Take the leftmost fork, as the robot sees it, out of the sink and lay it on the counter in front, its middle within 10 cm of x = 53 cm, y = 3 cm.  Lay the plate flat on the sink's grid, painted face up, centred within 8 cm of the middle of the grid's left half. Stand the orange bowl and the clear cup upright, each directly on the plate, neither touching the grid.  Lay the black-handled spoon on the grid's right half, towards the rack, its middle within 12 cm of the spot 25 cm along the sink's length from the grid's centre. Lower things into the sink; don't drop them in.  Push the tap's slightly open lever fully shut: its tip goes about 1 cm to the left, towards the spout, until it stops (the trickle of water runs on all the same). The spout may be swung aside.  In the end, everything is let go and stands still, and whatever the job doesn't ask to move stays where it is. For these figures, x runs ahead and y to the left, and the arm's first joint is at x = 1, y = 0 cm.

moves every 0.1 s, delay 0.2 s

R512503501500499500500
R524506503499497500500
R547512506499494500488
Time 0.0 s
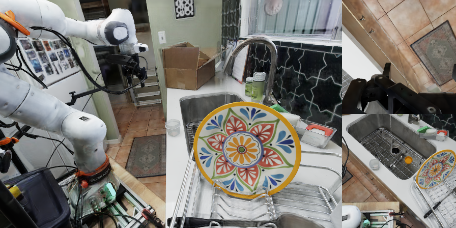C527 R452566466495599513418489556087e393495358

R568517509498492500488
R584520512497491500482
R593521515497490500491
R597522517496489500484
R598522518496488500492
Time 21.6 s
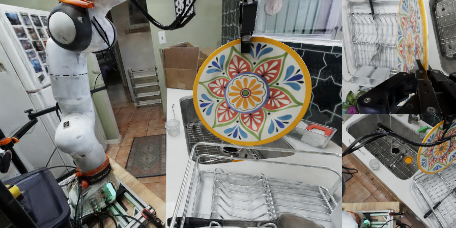C527 R550521358493597477529524593004e446497385

R498502501
R498502501
R498502501
R498502501
R498502501
R498502501
R499501501
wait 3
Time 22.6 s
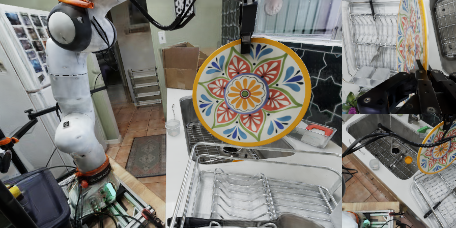C527 R549522357492597477529524593004e446497385

hold
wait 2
R501500501
R497499509500505499496
R493498516500511499496
R484495530500522499496
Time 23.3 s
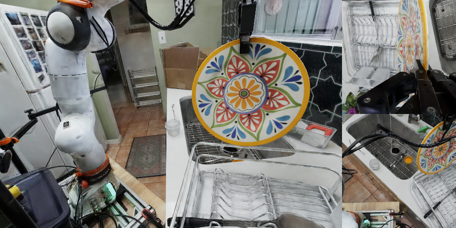C527 R549522358492597478529524593004e445497385

R475492542500531500496
R468490552500538501496
R466487556500541501496
R466486556500543501496
R468485555499545500496
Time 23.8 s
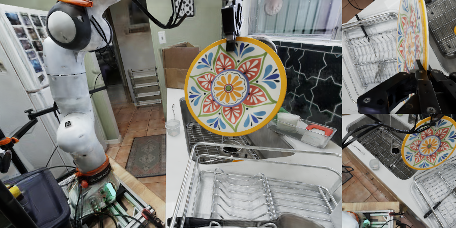C527 R543521371487597482555522580004e444496386

R471489553499545501496
R475492552499545501496
R482501549499545501496
R489507545499546501496
R498519541499546502496
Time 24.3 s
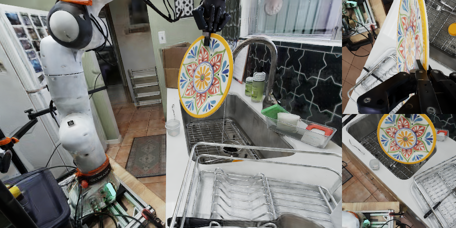C527 R533518392480598492589521541004e441495389

R505529537499546502496
R518543532499545501496
R528554528500545501496
R535563525500545501496
R539568522501545502496
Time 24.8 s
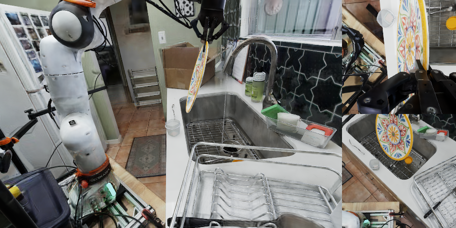C527 R535526407479598503597521488004e441495390

R539572523502545503496
R538574524504544504496
R532577526507541506496
R526577527509539507496
R518578528513535508496
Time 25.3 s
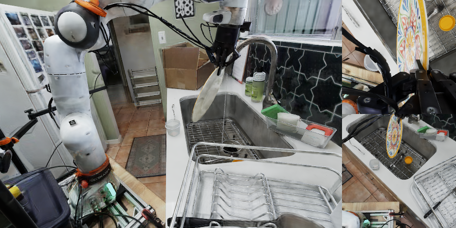C527 R549551417482597516577524441004e443496392

R513578529516532509496
R507578530518530510496
R505578530519528510496
R504578530520528510496
R504578530520527510496
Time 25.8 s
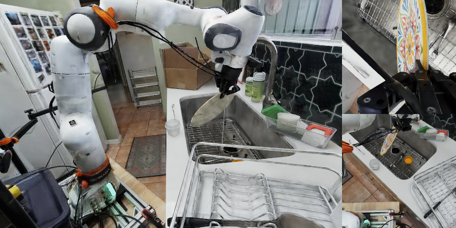C527 R555584431484588544543546422004e448499394

R505577532520525510496
R506576534521522509496
R509574537522517507496
R512573539522514506496
R516570542522509505496
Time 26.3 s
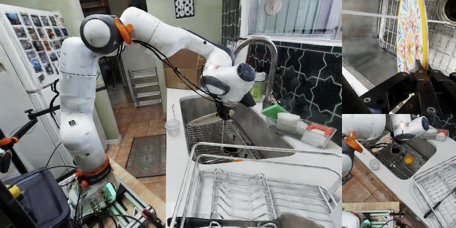C527 R554613446491571569512570430004e457506399

R519569546522506503496
R522564549522502502496
R524559551523498501496
R525551545522497500496
R526545537521497500496
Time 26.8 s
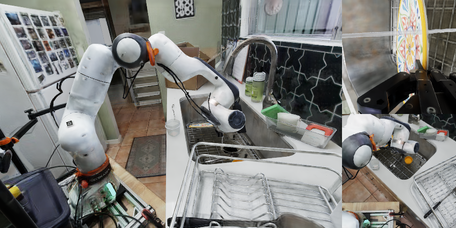C527 R554639463494552585501585448004e471521404

R524535524517498499496
R522526516515499499496
R519516508511499498496
R517510504509499498496
R514506502507499498496
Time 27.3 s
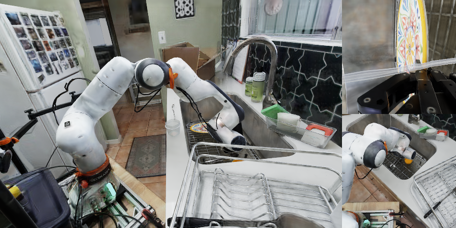C527 R557653473493539592501592461004e482537406

R512505502506499499496
R511503501505500499496
R510501500505500499496
R509500500505500499496
R509499499505500499496
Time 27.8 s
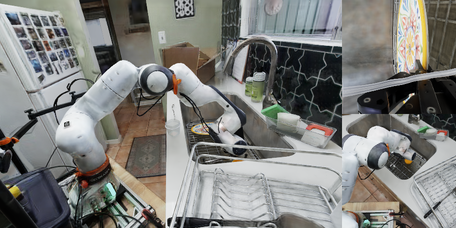C527 R559657474492537593502593463004e484542405

R509499499505500499496
R509499499505500499496
R508499499505499499496
R506500499504499499496
R503501500
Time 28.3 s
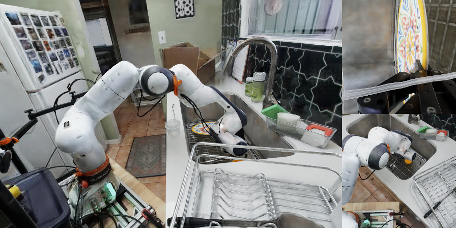C527 R560656474493535594502594465004e485544405

hold
R499500502
R498498502
R498498501
R498499500
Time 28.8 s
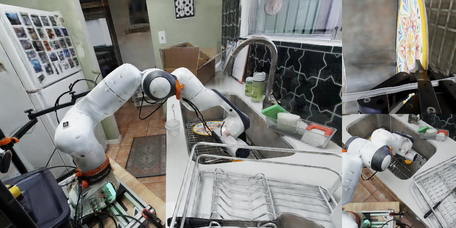C527 R561657474492532594503595468004e486546404

R498499499
R498499499
R498499499
R498499499
R498500499498500500514
R498501498497500500510
R498505497493500500511
R498510496489500500500
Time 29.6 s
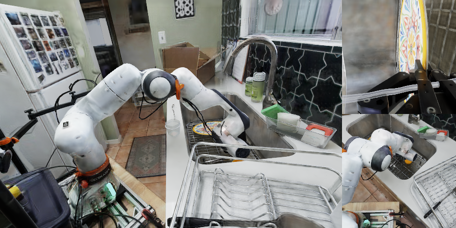C527 R562657474492532594503595468010e486546404

R498517494484501500506
R496520493480501500500
R495519490481500500500
R495516487483500500500
R496511482488500501500
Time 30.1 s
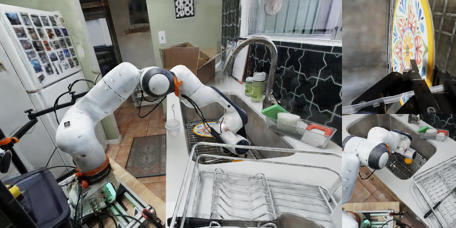C527 R562659474493542591505591459020e485545406

R497509476491501502500
R498502471492501502500
R499497468490501501500
R498483470486501501500
R498472473482501500500
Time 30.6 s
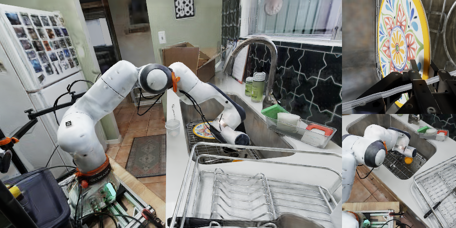C527 R562661469493551586506586450020e483541409

R496471479482501500500
R494474484483502500500
R492487488487502501500
R491499489491502501500
R492507489494501502500
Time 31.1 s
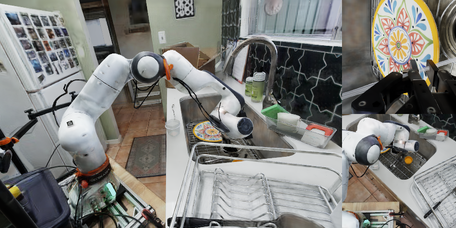C527 R564651463494562578507578438020e478532409

R494510489495501502500
R496510490495501501500
R498508492495501501500
R499506494496501501500
R499503497
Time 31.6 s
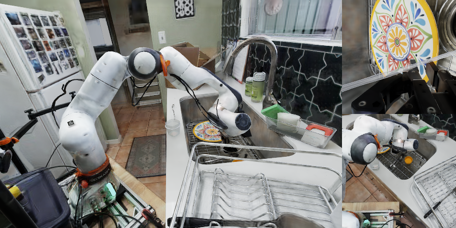C527 R562651462494565576506576435020e476529410

hold
hold
hold
hold
hold
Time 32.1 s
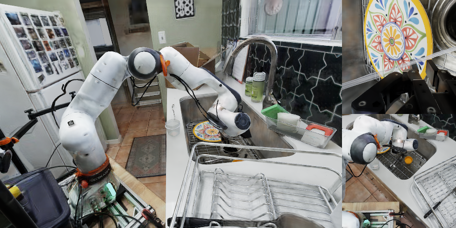C527 R562652461494567574505574433020e476529410

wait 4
R499499496499495497500
R498498493497490494500
R496496486494481488500
R495493481492473484500
R494491477490467480500
R494490475489463478500
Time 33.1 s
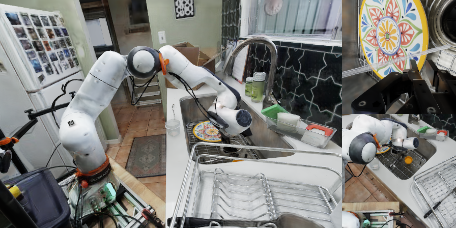C527 R561652456490573568520568430020e474527410

R493490474489461477500
R492491473489460477500
R492492472488460477500
R490493471488460477500
R491494468488459477505
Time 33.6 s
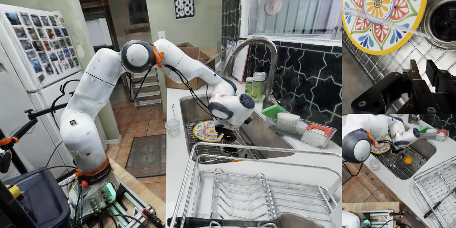C527 R559648447484585550562548438020e471523411

R492495466488459477505
R496497460488459477507
R498500456488459478500
R503503449488459478506
R506506445487459479500
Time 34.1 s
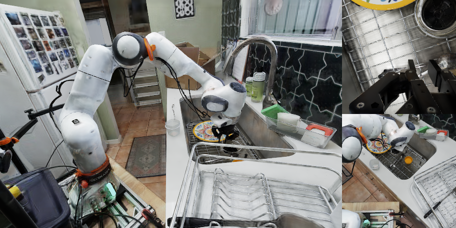C527 R558646434492596526595516472027e464517412

R509509445488462481508
R511510447489465482500
R510514455491470486505
R510517461492474488500
R507520475495482493500
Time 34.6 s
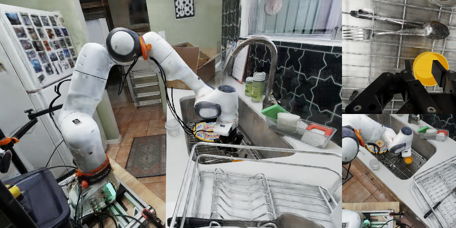C527 R562649414510599509598488516037e462514411

R505522486498488496500
R504518495500493498500
R505515499500495499500
R505511501501497499500
R505508501501497500500
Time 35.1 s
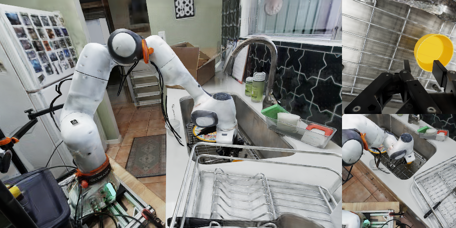C527 R563653406517598505592482534039e464514409

R505508501
R505508500
R505507500
R506505500
R506503501
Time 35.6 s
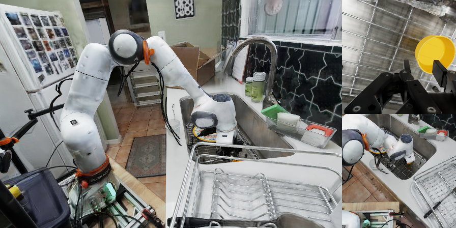C527 R562654406517598506592482535039e465515408

R505501502
R503500502
hold
hold
hold
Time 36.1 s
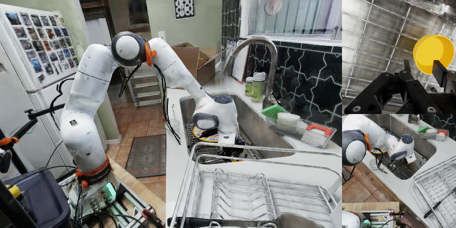C527 R564656406517598506591482536039e466516408

R498499500
R498500500
R498500500
R498500500
R498500500
R498500500
R498500500
R500511502
R502522505
R504531505
R508536504
R512532501
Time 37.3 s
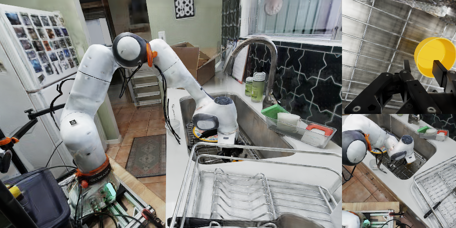C527 R563658407516598507592483535039e467518409

R513527500
R513517499
R511509500
R510503500
R508500500
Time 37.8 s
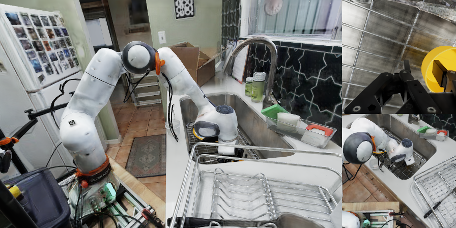C527 R564668408514599507592484535039e472524410

R507500500500500497461
R507500499500500498461
R505501499500500498465
R504501499500500499475
R502502499500500499486
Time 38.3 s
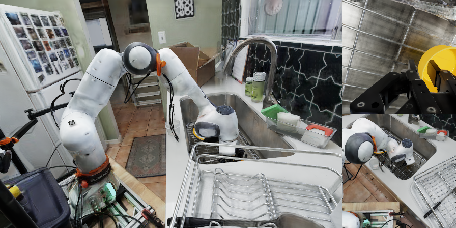C527 R566668408516598507592483535014e473525410

R500502500500500500495
R498492499
R496482499
R494470498
R491460497
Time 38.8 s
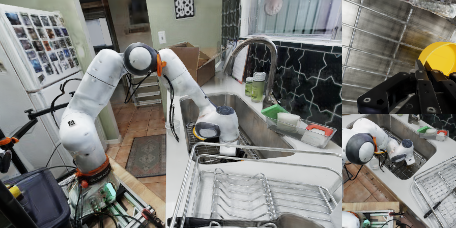C527 R566668408517598507592482535004e473525409

R488459497
R482464498
R480474499499500503496
R480484499499500504496
R480490499499501504496
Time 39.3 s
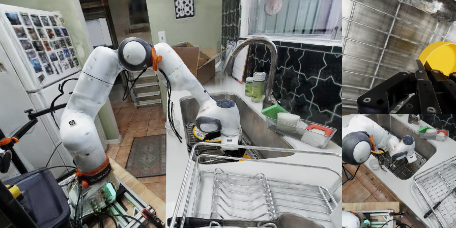C527 R569659407520598507591479536004e470521409

R482493498499501504496
R483493498499501504496
R484492498499501503496
R487491499499501503496
R490492500
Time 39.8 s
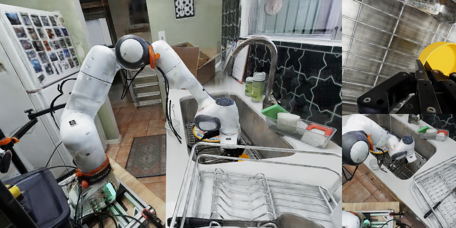C527 R566657407518598507591481537004e468518409

R494495501
R498498500
hold
R502503499
R503503499
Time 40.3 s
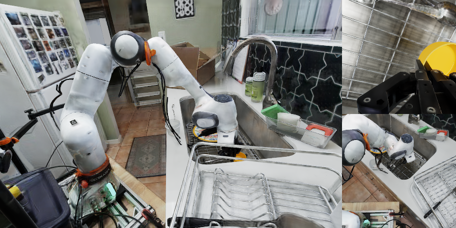C527 R563655407516598507592482536004e465516409

R503503500
R503503500
R503503500
R503503500
R503503500
R503502500
R504501500
R504501501
R504500501
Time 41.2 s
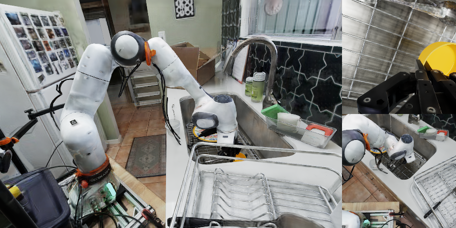C527 R563655407516599506592483536004e466516409

R504500500
R502500500
hold
hold
hold
